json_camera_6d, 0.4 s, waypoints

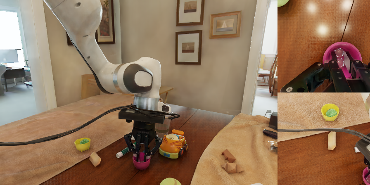R 9 233 616, -8 100 -3, -96 -7 26, 20. Camera 404, 0 -97 -26
{"arm": {"position": [0.009, 0.233, 0.616], "rotation": [-0.252, -0.052, -0.966, -0.964, -0.070, 0.255], "gripper": 0.020}}

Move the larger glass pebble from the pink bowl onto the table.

{"arm": {"position": [0.009, 0.232, 0.618], "rotation": [-0.251, -0.052, -0.967, -0.965, -0.070, 0.254], "gripper": 0.020}}
